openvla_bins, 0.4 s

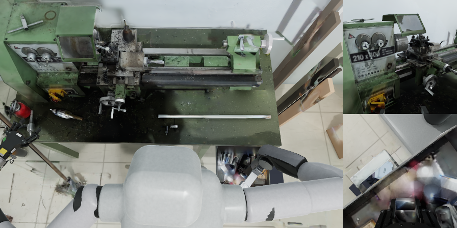R 363 304 1228, -13 46 88, -75 -62 21, 35. L -532 47 922, 47 -72 51, 87 46 -16, 70. Camera 1133, -1 -32 -95

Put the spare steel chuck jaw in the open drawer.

128 128 128 128 128 128 171 128 128 128 128 128 128 255
